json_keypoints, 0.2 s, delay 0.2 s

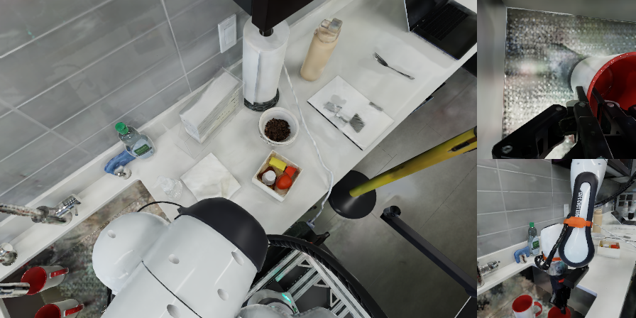R 321 180 -66, -22 6 -97, -11 99 9, 9. Camera 229 -60 849, 26 -21 -94, -61 -79 0
{"arm": {"points": [346.9, 173.2, 50.5, 322.2, 165.8, -67.7, 318.9, 194.7, -65.1]}}

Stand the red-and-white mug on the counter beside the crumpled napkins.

{"arm": {"points": [349.1, 167.5, 173.3, 324.3, 164.4, 55.5, 322.0, 184.2, 57.2]}}
